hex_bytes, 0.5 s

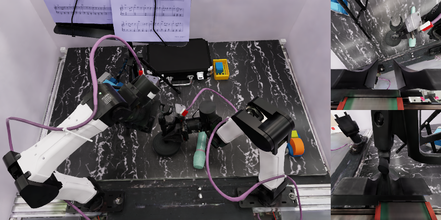R -35 867 400, -99 13 -11, -9 12 99, 16. L -98 684 357, 16 88 45, 94 0 -34, 50. Camera 945, -3 86 51, 100 4 0

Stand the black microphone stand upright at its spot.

8098038027F88037FEFFF800800800800800800723
